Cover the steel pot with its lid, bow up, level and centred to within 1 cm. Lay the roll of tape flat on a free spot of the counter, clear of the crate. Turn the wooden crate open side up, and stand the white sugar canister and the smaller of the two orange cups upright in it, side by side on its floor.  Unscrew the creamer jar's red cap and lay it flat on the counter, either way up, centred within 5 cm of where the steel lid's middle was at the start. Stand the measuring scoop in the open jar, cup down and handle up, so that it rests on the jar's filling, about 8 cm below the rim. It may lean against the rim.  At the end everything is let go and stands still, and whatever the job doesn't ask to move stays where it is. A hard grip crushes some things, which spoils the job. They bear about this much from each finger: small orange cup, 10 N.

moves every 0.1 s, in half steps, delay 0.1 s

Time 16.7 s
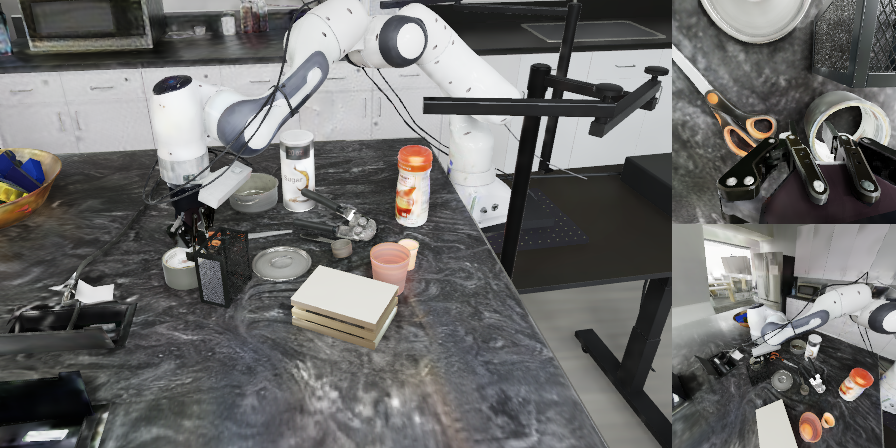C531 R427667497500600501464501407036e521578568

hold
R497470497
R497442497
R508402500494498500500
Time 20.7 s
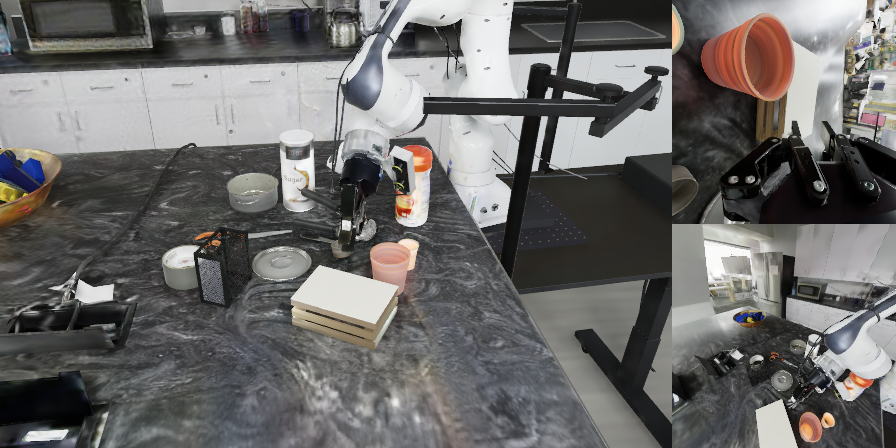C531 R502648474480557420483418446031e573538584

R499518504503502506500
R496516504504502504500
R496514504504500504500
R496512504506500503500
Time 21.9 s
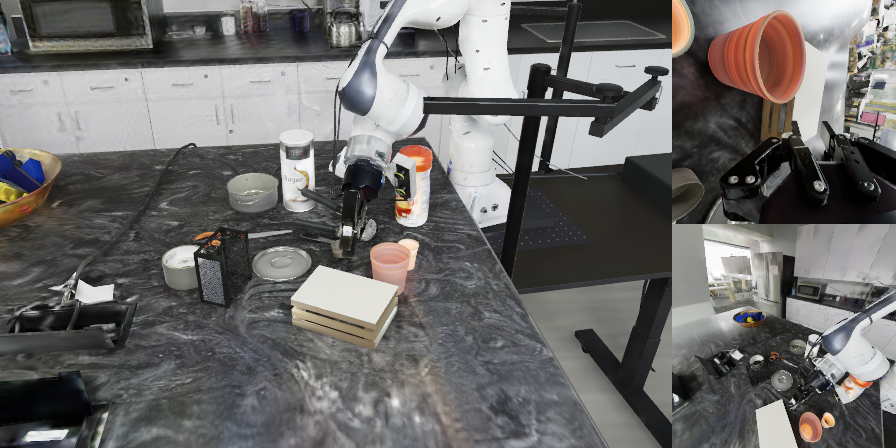C531 R502651474479558421485418444031e571539583

hold
hold
R498522496
R497540492
R495554487
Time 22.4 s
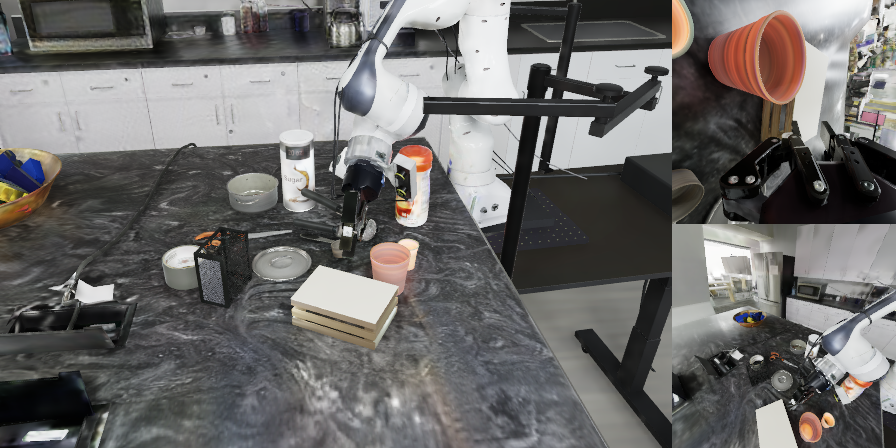C531 R502651474478558421485418444031e570539583

R493556487
R488544489
R486532486
R483520483
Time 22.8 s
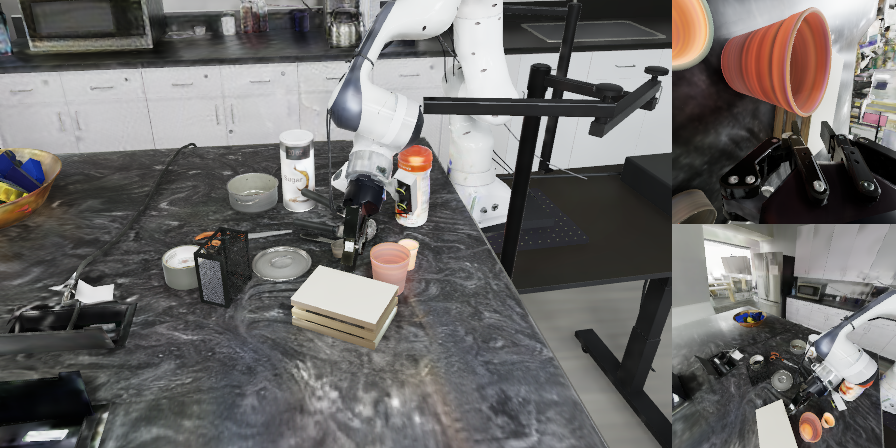C531 R503659472479558421484419444031e563541581

R484512485
R484506485
R484502485
R486500489
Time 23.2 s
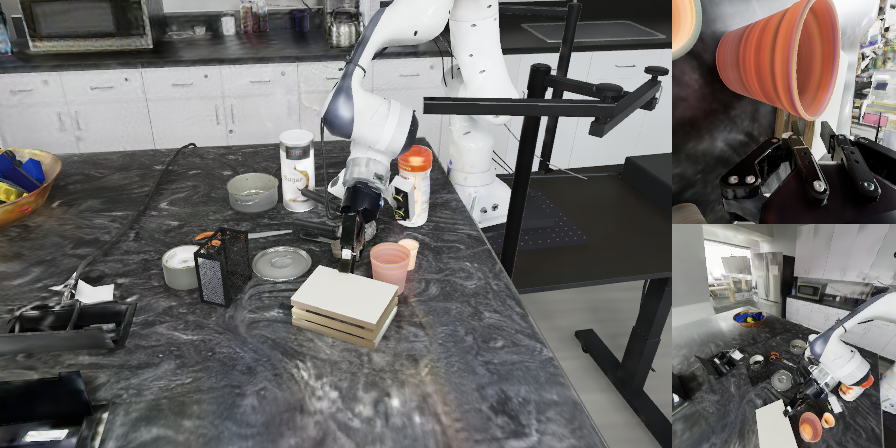C531 R502661470479558421484418444031e559543579

R487500490
R487500490
R489500492
R487500493
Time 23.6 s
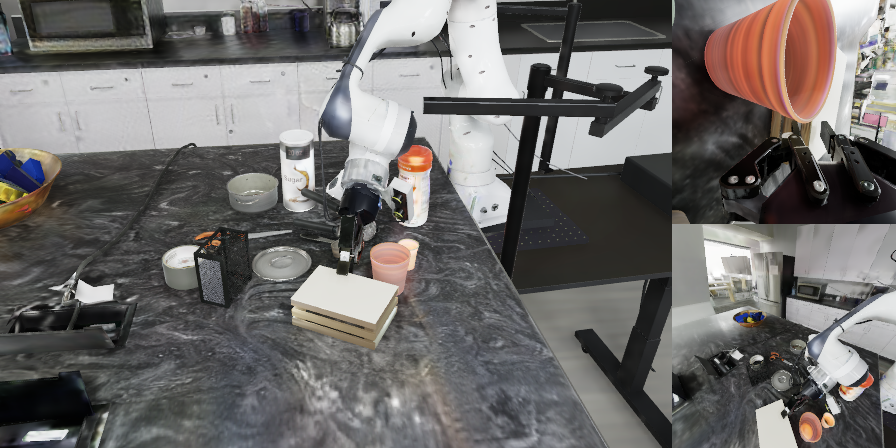C531 R501660468479558421484418444031e558544578

R489502495
R489504497
R492504500
R492504503
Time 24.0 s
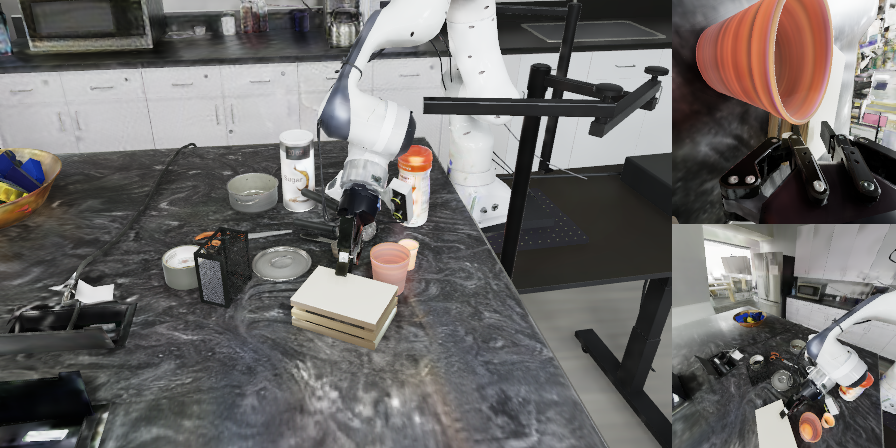C531 R500660467479558421484418444031e557544578

R492504503
R492504503
R494504503
R494504503
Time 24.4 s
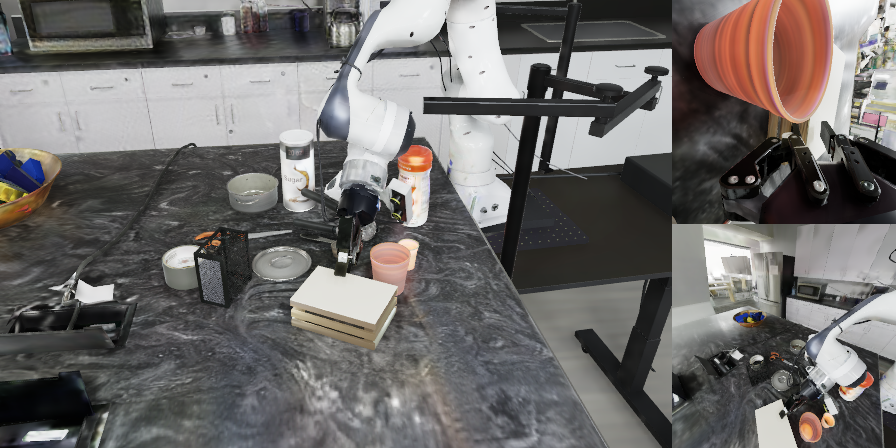C531 R500660467479558421485418444031e557544578

R497504503
R497502503
R499502501
R500502503
R500502503
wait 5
R500502503500500500469
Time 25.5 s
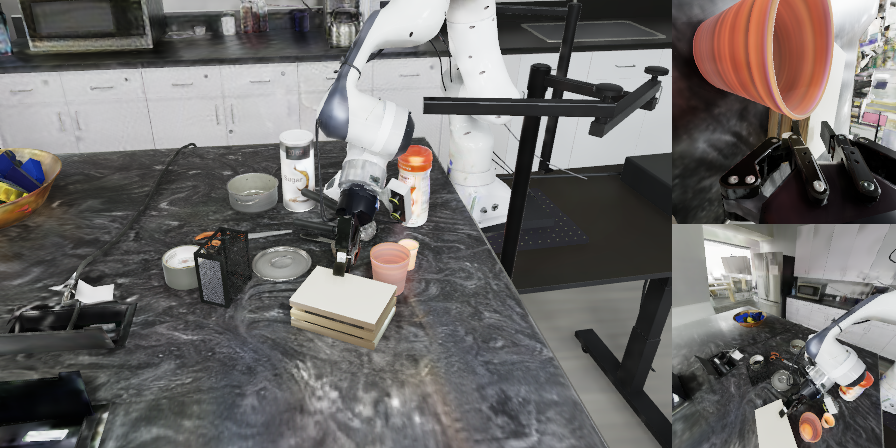C531 R499660467478558421485418444031e557544578

R500502503500500500469
R501502501500500500471
R504498498499498501478
R504498498499498501478
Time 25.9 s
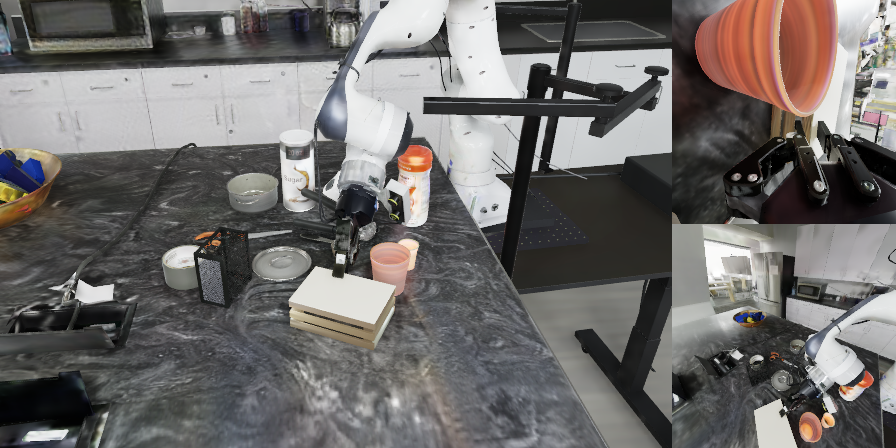C531 R499661467478558421484418444023e557544578

R504498498499498501478
R504498498
R504498498
R504498498
R504498498
R504498498
R504498498
R503498500
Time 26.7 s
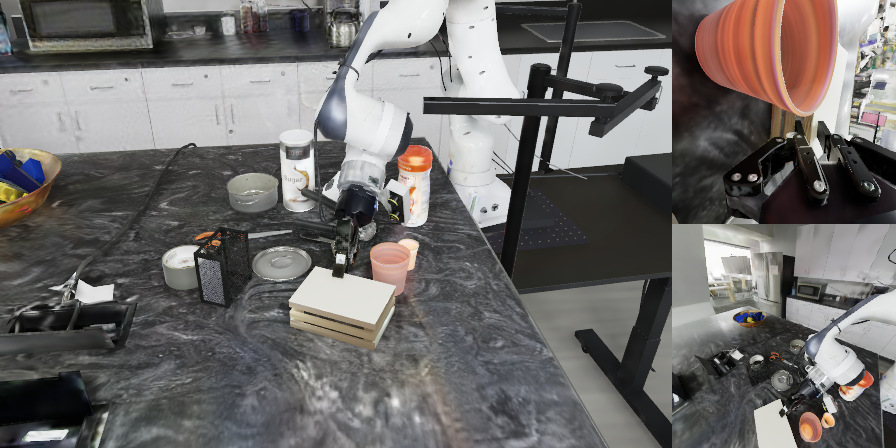C531 R499661467479557421485418445023e557544578

R504498501
R504498501
R504498501
R504498501
R503498500
R503498500
R503498500
R503498500
R503498500
R503498500
R501474496
R498450490
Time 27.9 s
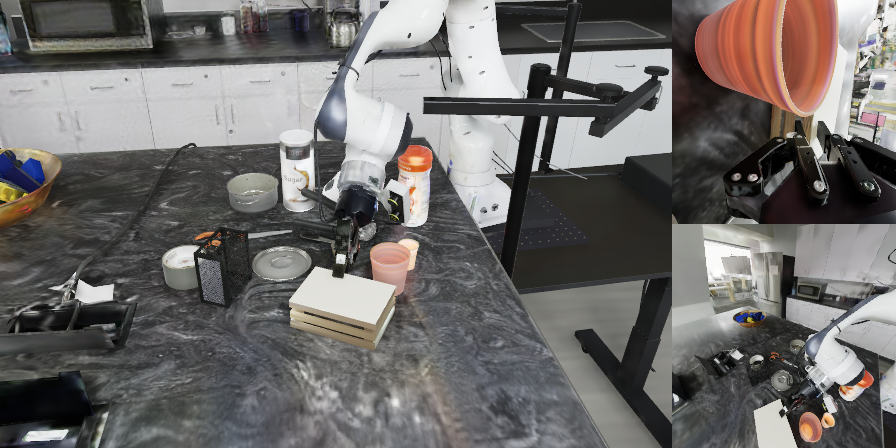C531 R499661467479557421485418445022e557544578

R495424482497498500490
R488406478496498499490
R485408475484494502480
R484414471476488502482
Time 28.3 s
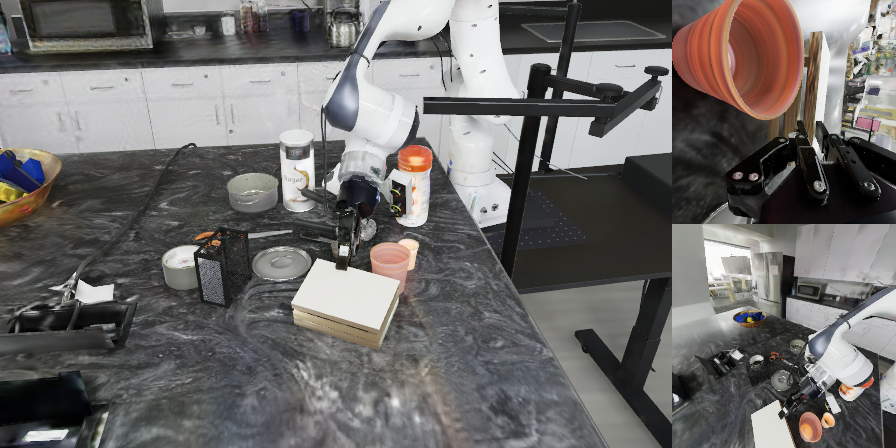C531 R500653464481555419488417446018e560543579

R484426468466484504483
R484436468462482502483
R481454479465508461490
R480466489473530421490
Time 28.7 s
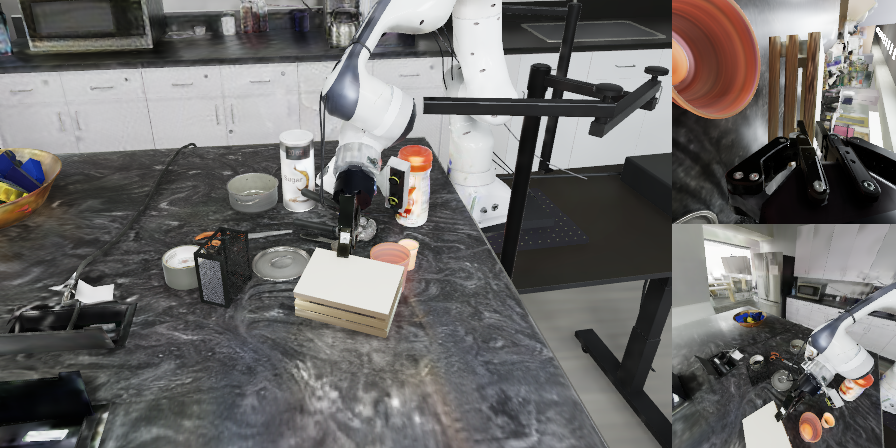C531 R501644459487543411492410458017e563541581

R481474493476546386490
R484476490477554370490
R486478489477556362490
R486478489479558358490
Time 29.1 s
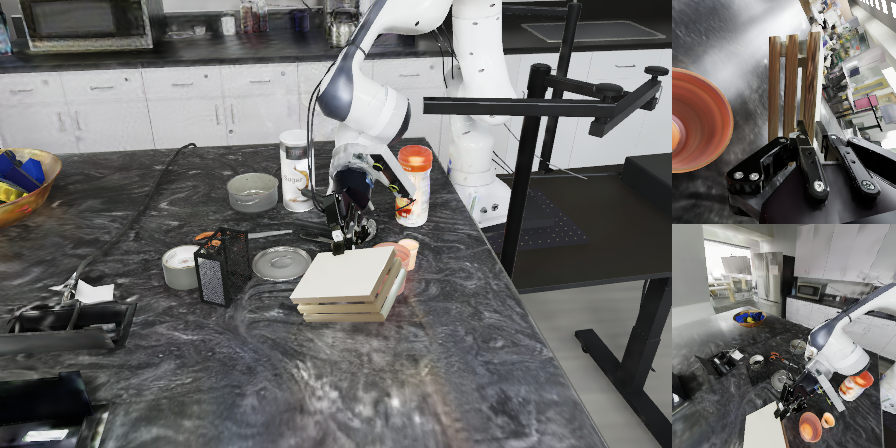C531 R500643459488539409441424475017e562541582

R484480490479560355490
R483480492477562351490
R481482493477564348490
R481482493477564345490
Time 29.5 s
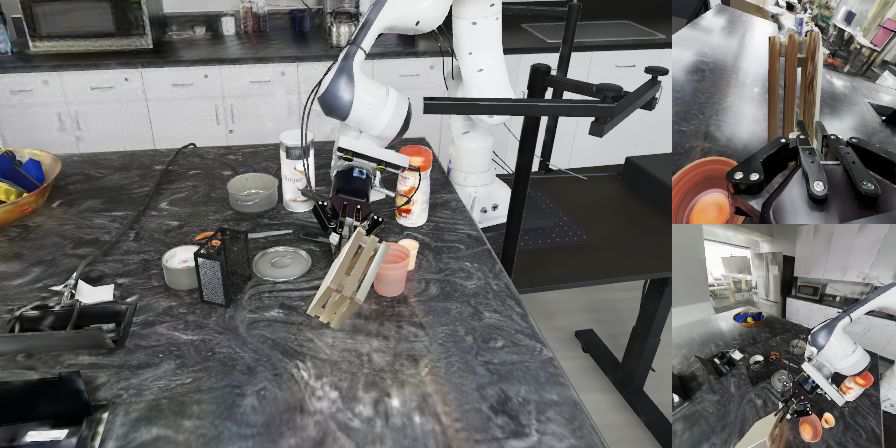C531 R501643459488539409403477502017e562541582

R480482492477566342490
R481482490477566339490
R480482489477568336490
R480482489477568334490
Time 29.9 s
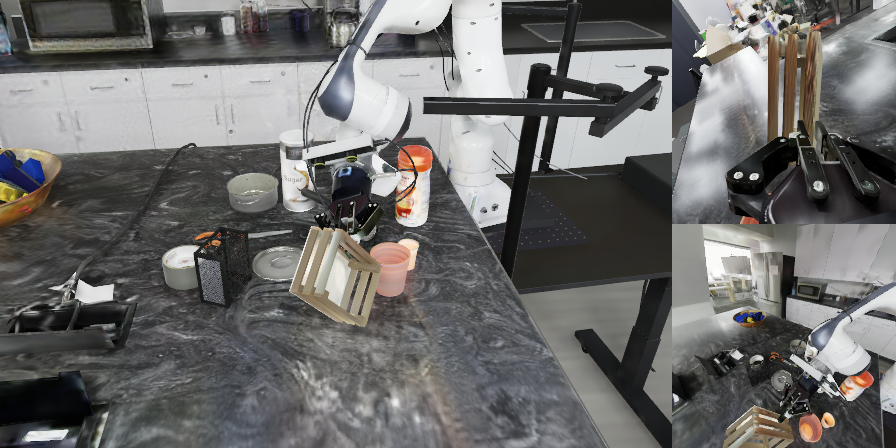C531 R501643459488539409414542529017e562541583

R480484489475570329490
R480484489475572327490
R477504469479552366490
R473524447481532407490
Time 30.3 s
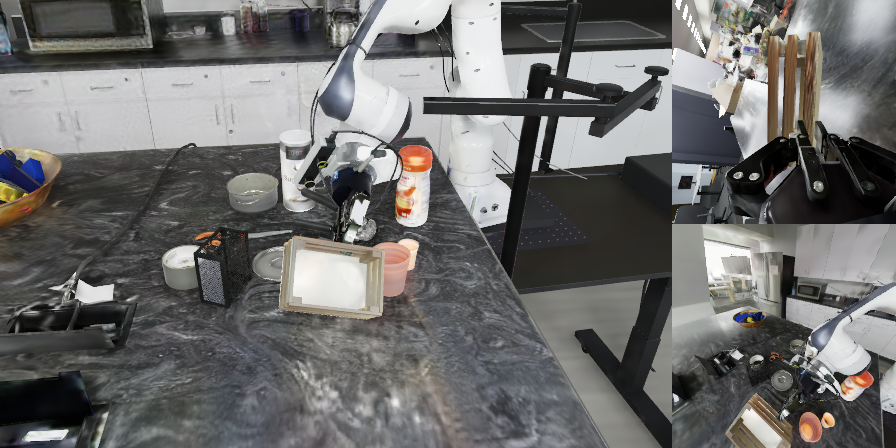C531 R501643459489539409470586541017e561542583

R471520447485518447490
R463534440487508471490
R459546436488504483490
R459542447490504490490
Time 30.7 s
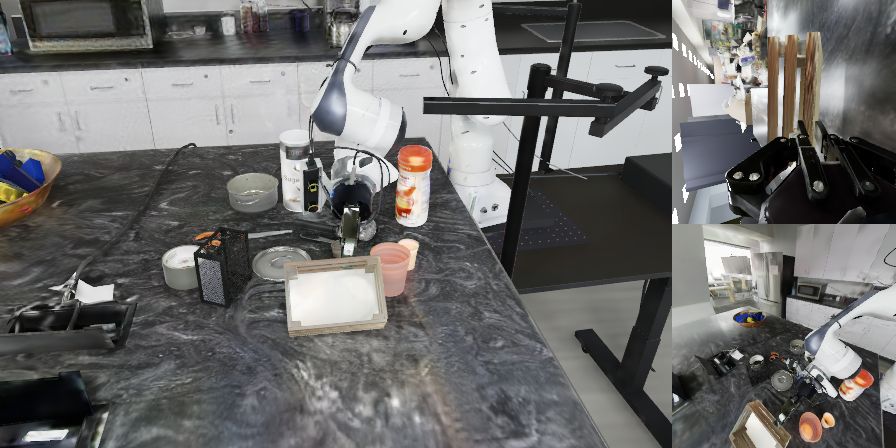C531 R502649456493538408499592539017e553545582

R458536457491504495490
R458522468491506497490
R458508474493508499490
R461500480496508499514
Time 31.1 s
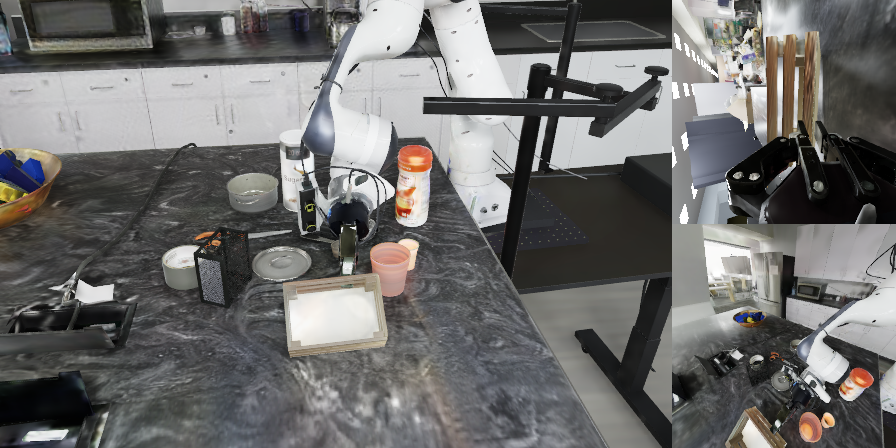C531 R502655452495537407502593537017e545550580

R464496482496506499508
R464494482496506499508
R464494482496506499500
R464492482496506499500
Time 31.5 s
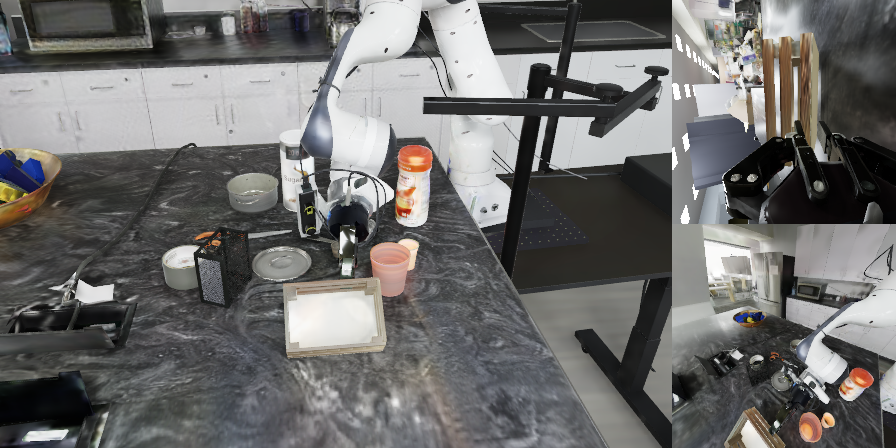C531 R501656451494536407502593536024e544550579

R470494485497506500500
R480498489
R491502495
R499504499
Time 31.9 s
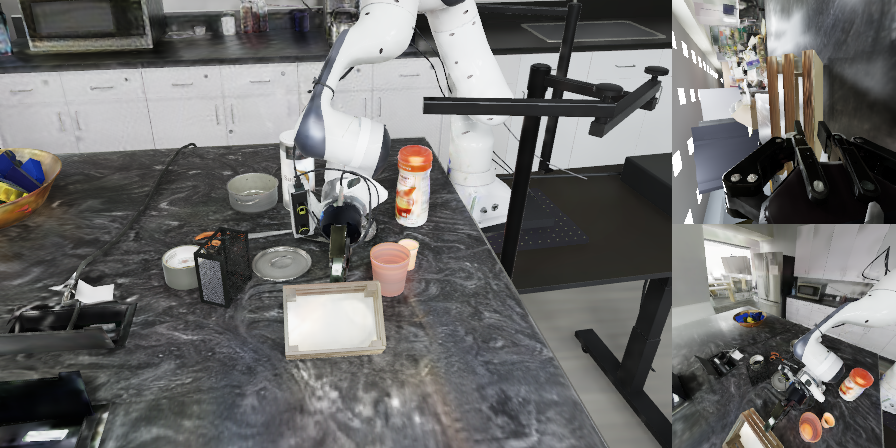C531 R497654449492534406503594534024e542552579

R501504501
R503514511
R505522521
R503530528
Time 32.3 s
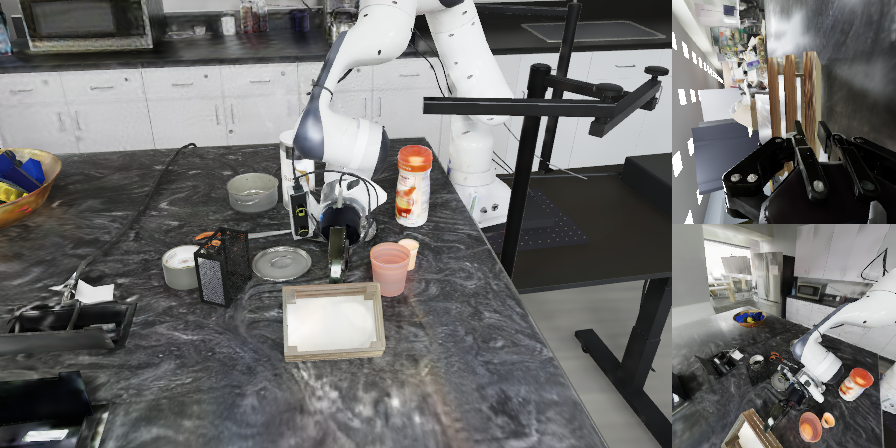C531 R497655449491534406503594534024e541552578

R506536534500498500500
R511538535
R512534534494498500500
R512520525493498499500
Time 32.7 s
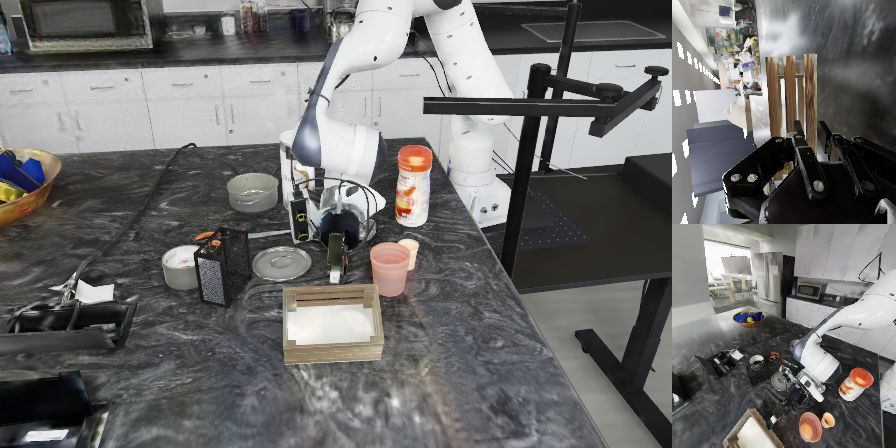C531 R496661453491536407503593536024e540553578

R509510520493498499500
R507500515493498499500
R509498522496498502500
R510500527
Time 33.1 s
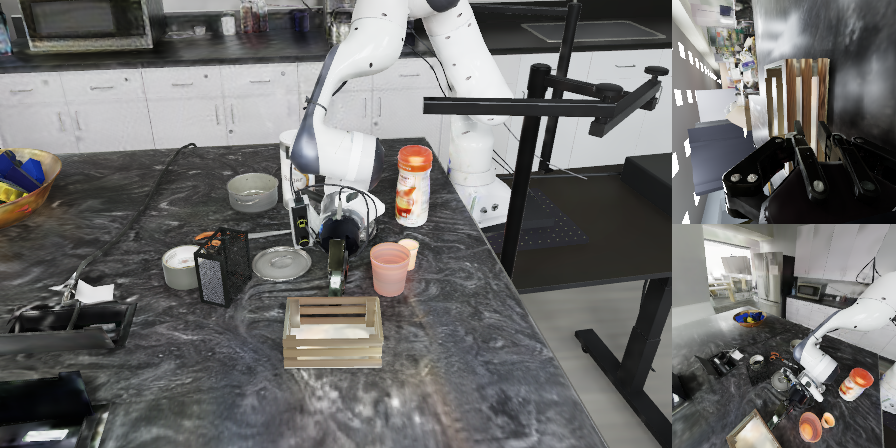C531 R497664454491535407504594535024e538555578

R510498527497498500500
R511494529
R511492532
R512490537
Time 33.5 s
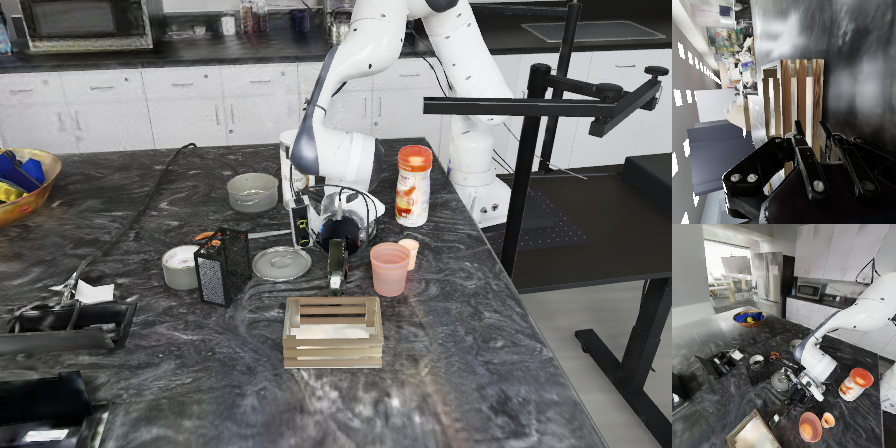C531 R497665456491535407503594535024e538555579

R514492541
R516492543
R519492538
R519494532
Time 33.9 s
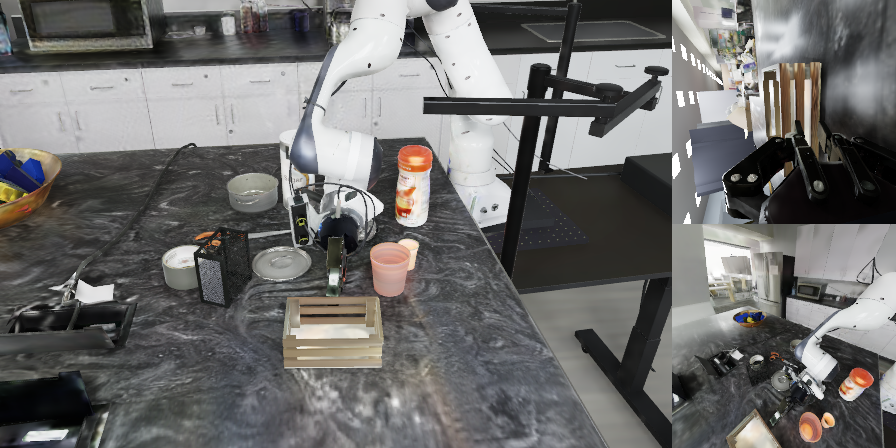C531 R496665458491535407504594534024e538554580

R520494528
R520494525
R519494524
R519494524
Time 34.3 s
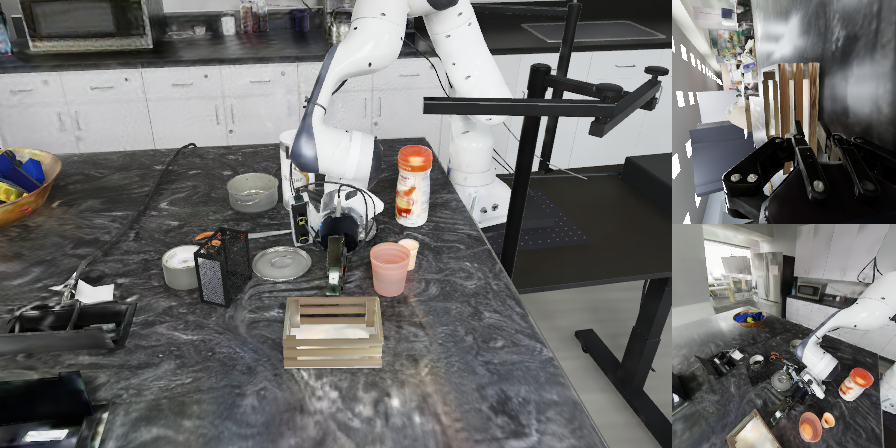C531 R496665459490535407504594534024e539554580

R517494522
R515494517
R511494508
R508494500
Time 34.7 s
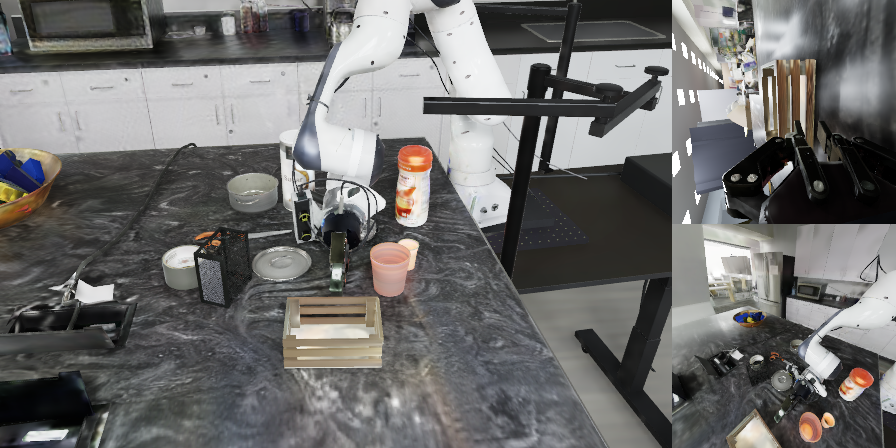C531 R497665462491534406503594534024e540552581

R506494497
R501494496
R498494496
R496494496
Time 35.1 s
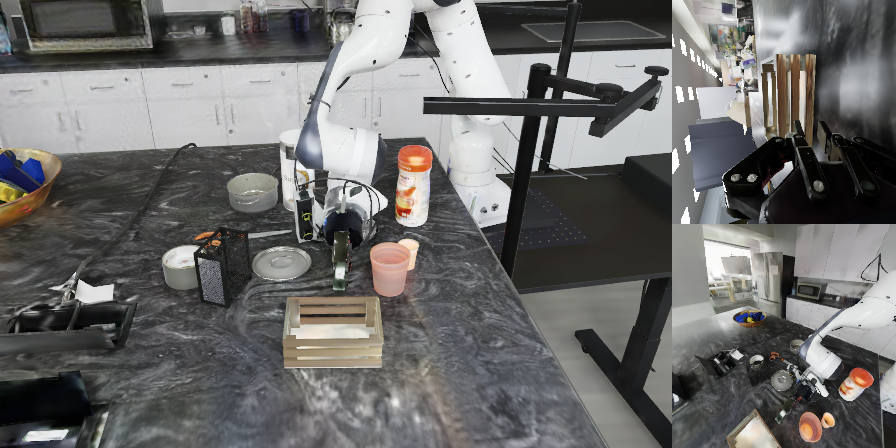C531 R499665462492534406502594534024e541552582

R497496497
R497498497
R497498497
hold
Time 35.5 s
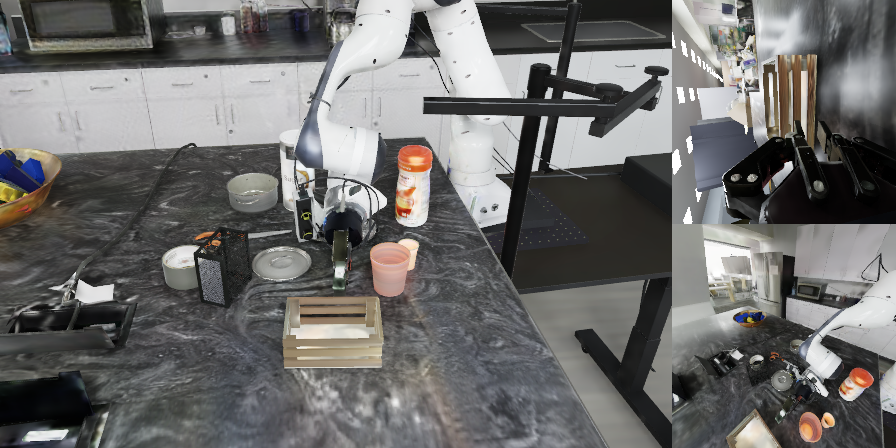C531 R499664462492534406503594534024e541551582

hold
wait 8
R506476517506496508500
R509450534509490517500
R515442542515482528500
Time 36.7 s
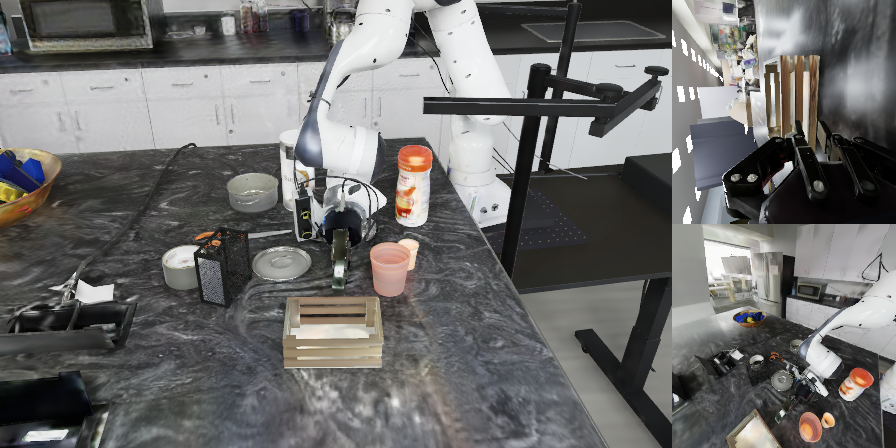C531 R498663462493534406501594534024e542551582

R522444549519478535500
R529454550522474541500
R532464547522474541500
R531470549522472541500
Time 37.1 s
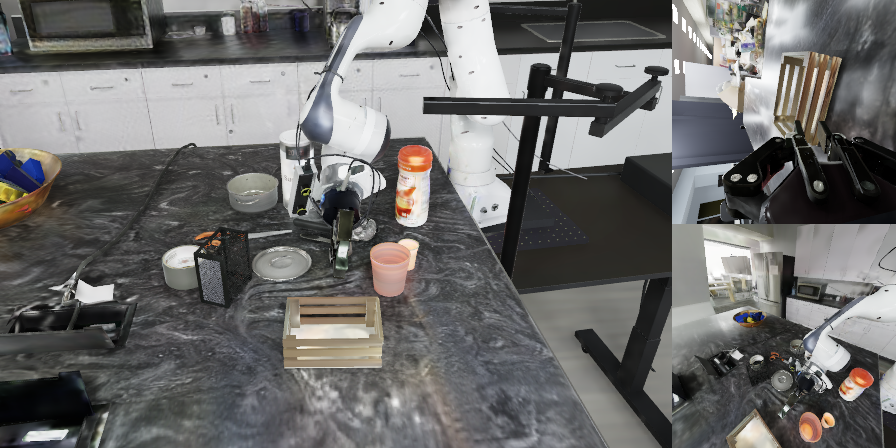C531 R500654465498539408481590538024e552545584

R529472547519472541500
R526474548519470541536
R526474548516468541536
R529476547515466539534
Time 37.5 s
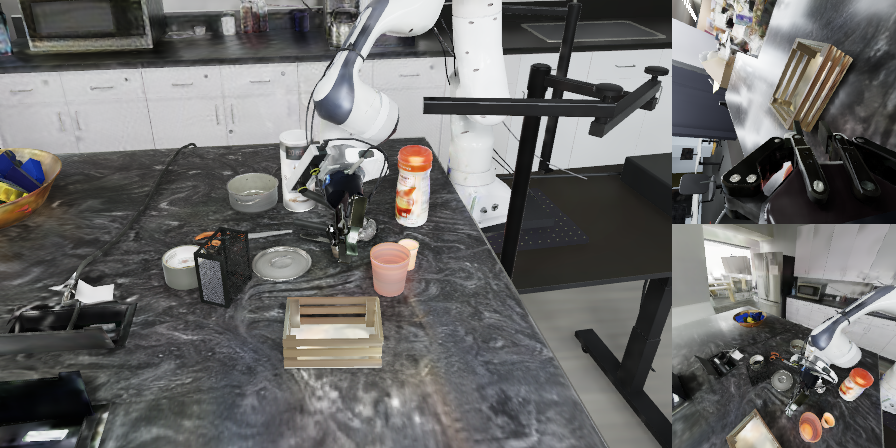C531 R503650470504547412457580541031e562541585

R529478547512466539524
R532480547511464538515
R531482549508462538506
R532486550505458538500
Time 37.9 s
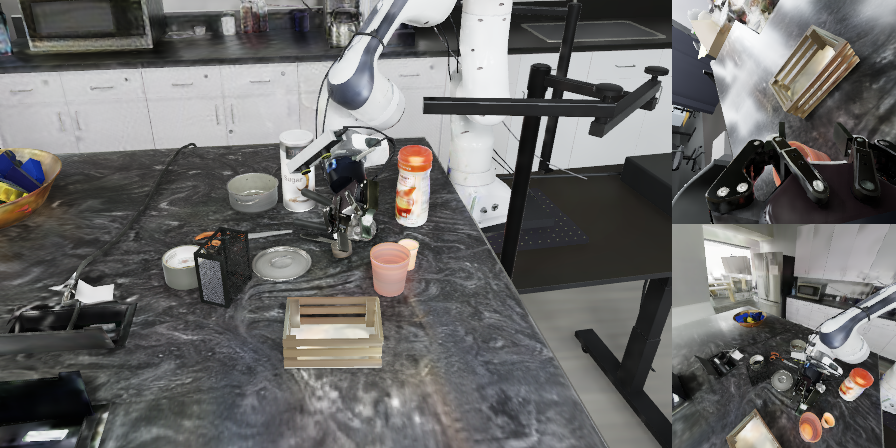C531 R507647475510555417436567537060e571538586

R531488552505458538500
R529492553504456537500
R531494552501456537500
R531496552499454535500
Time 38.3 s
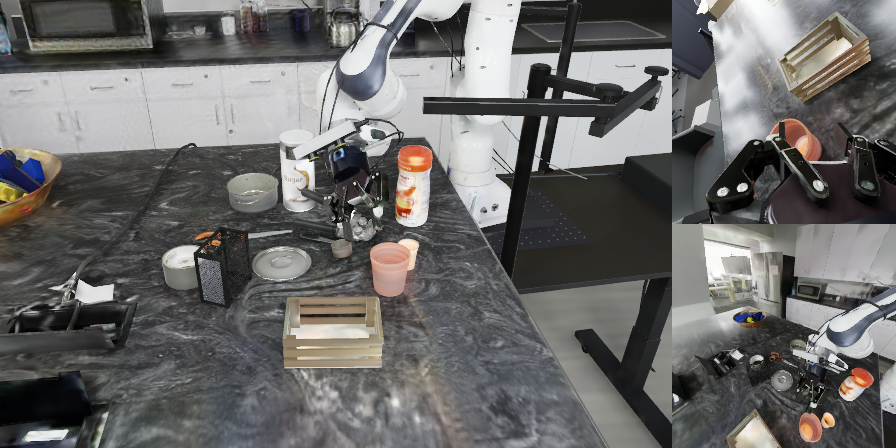C531 R511645481516561423419553525061e578537587

R532498550499454535500
R532500550498454534500
R531502549496452533500
R531504549495452531500
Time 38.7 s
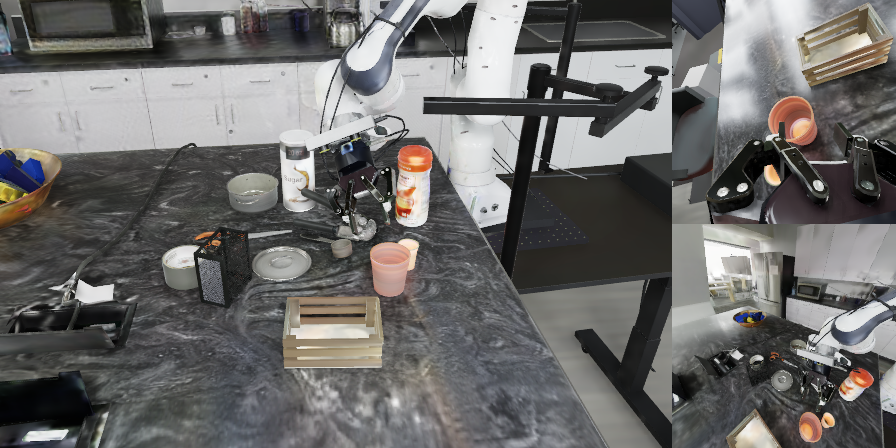C531 R515646487523566428408538506061e582537588

R529506547494450530500
R529508545492450528500
R529510545492450528500
R529514542491450527500
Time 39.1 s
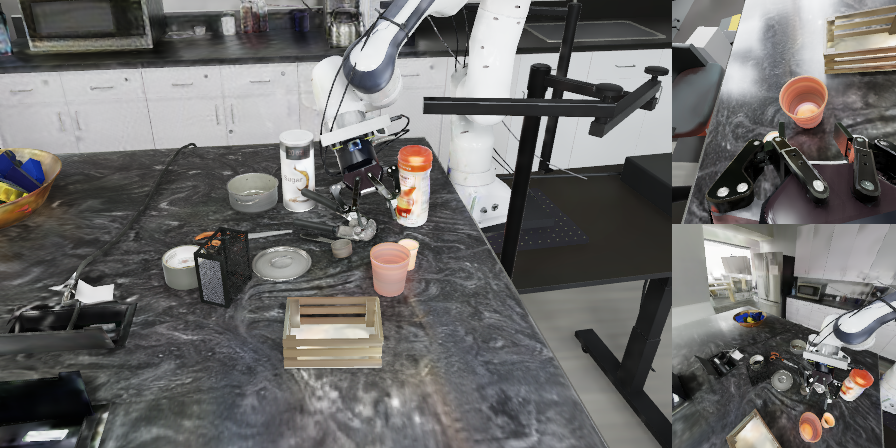C531 R519648493530569434405525484061e584537588

R529516542489448526500
R526516539488450524500
R522514535486456520500
R519512529488462516500
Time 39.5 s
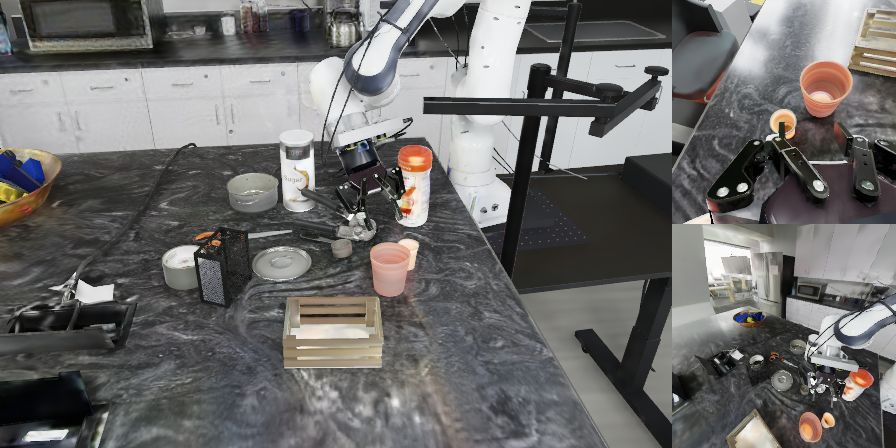C531 R523651498536572441409513461061e584537589

R513506521490472510500
R510504515490476507500
R510504513490476507500
R512506514487474507500
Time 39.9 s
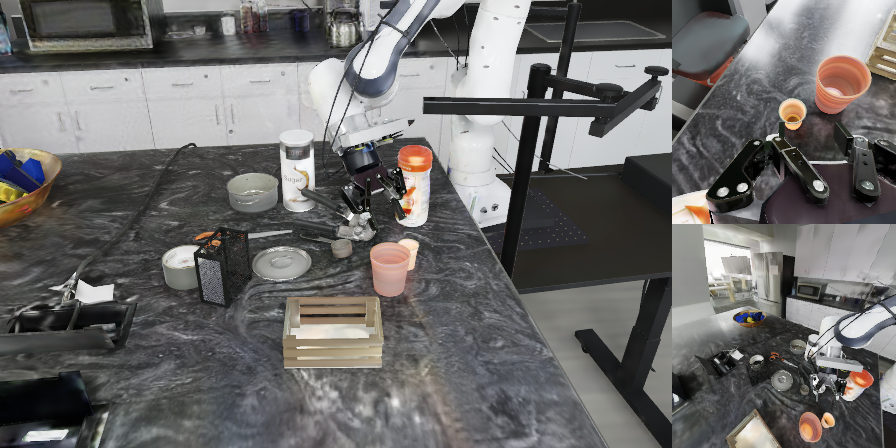C531 R525653501539573444414507449061e584537589

R512508514487474507500
R510508515489476506500
R507506510489482503500
R504502507490486502500
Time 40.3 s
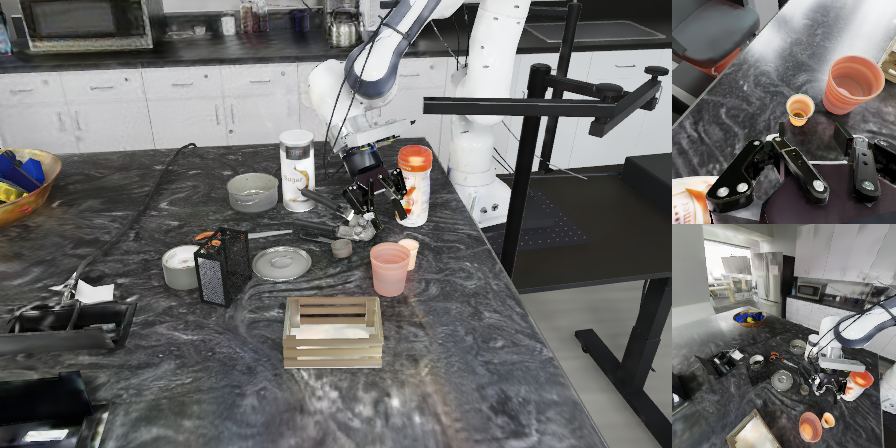C531 R526654503541574447419503441061e583537589

R503500503492490500500
R501500501493492499500
R501498501493494499500
R503498500491494497500
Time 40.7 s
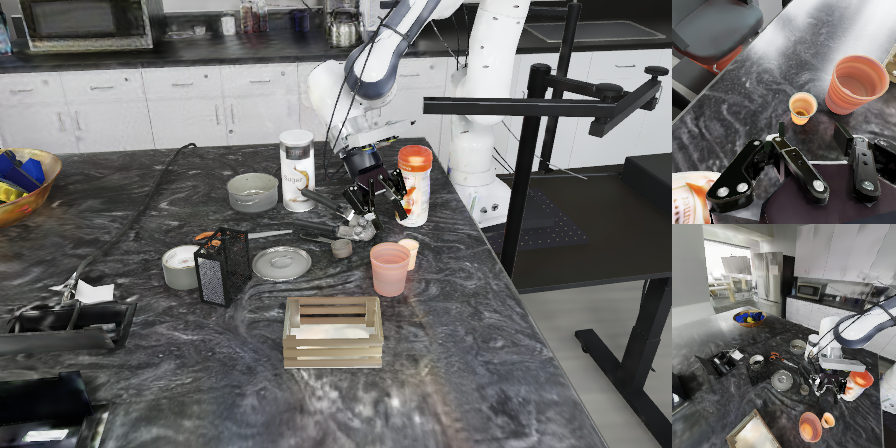C531 R527654504542574448421502439061e583537589

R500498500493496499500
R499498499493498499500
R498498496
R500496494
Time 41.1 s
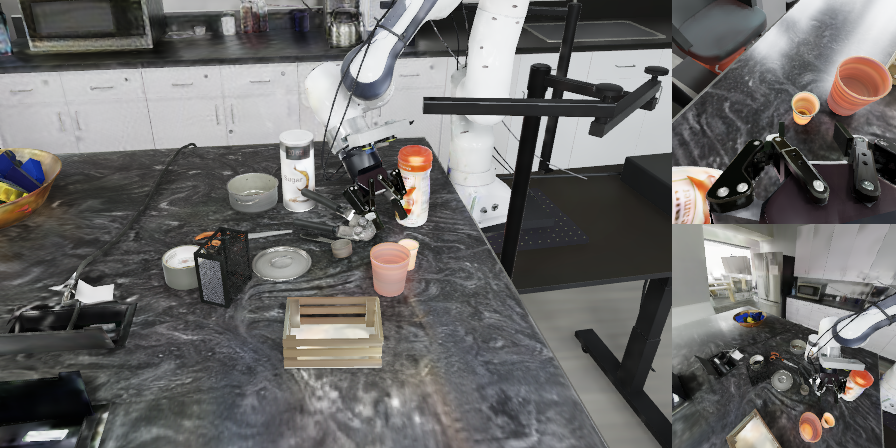C531 R527654505544573447422500437061e582537589

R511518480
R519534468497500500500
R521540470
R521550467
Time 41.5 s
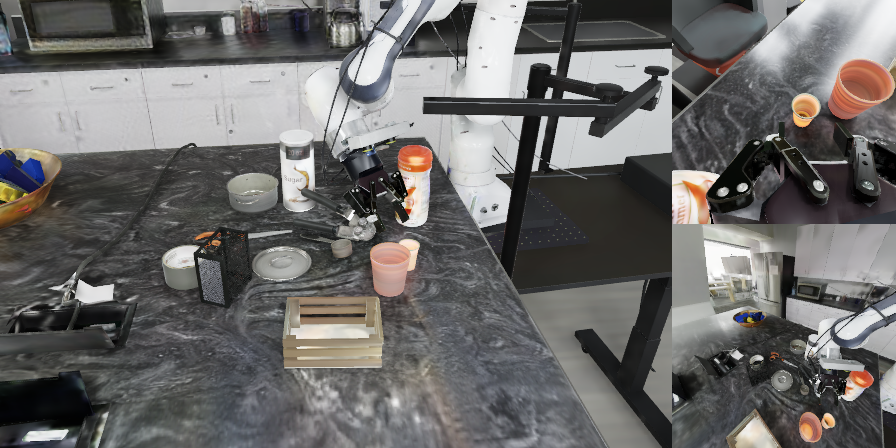C531 R528656503545571446423500436061e580537589

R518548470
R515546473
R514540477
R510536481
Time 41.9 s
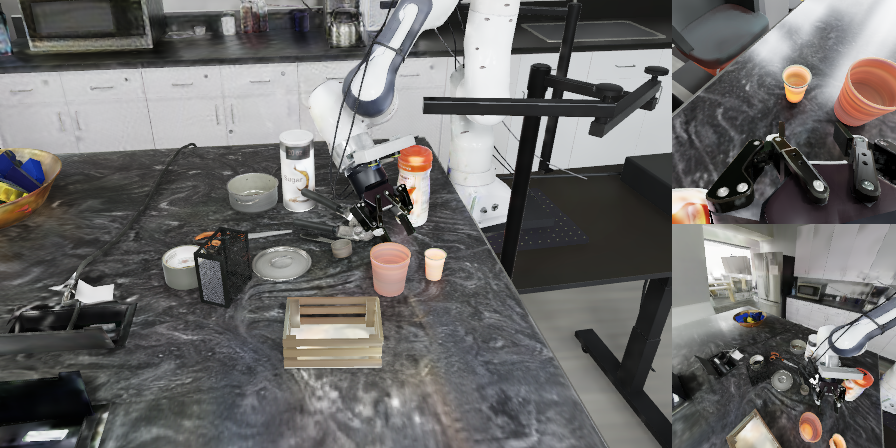C531 R531661500546570446424501436061e575537588

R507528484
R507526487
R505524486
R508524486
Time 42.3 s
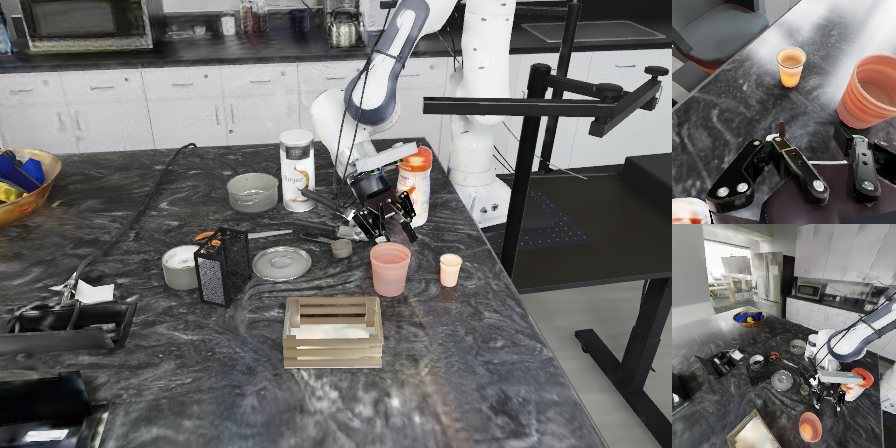C531 R532664498546570446424501436061e572538587

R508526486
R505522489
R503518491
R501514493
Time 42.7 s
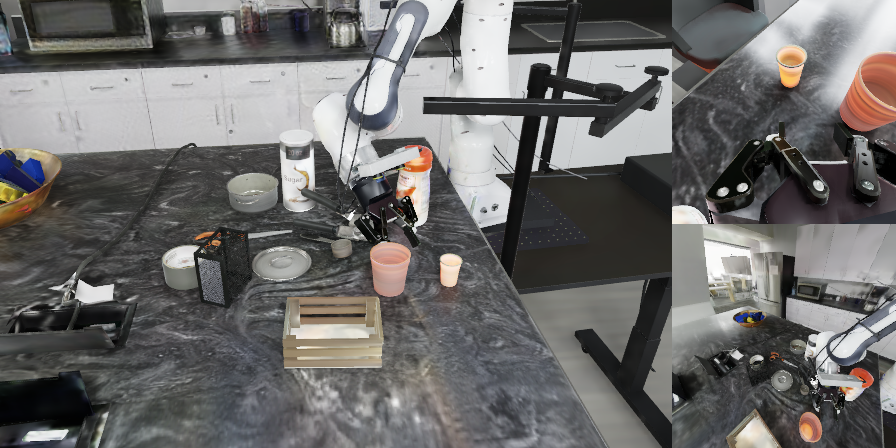C531 R533666497546570446424501436061e570538587

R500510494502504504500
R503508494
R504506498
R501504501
